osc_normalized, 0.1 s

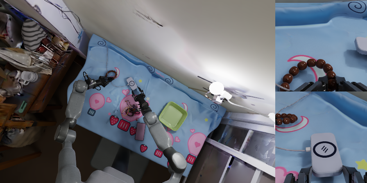R 606 164 34, 51 67 -54, 79 -61 0, 50. L 604 357 32, 61 -54 -57, -53 -82 21, 13. Camera 492 89 1480, 7 3 -100, 43 -90 0

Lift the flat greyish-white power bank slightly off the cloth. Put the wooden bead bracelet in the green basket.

[0.000, 0.000, 0.000, 0.000, 0.000, 0.000, 0.82, 0.000, 0.000, 0.000, 0.002, -0.001, -0.003, 1.00]
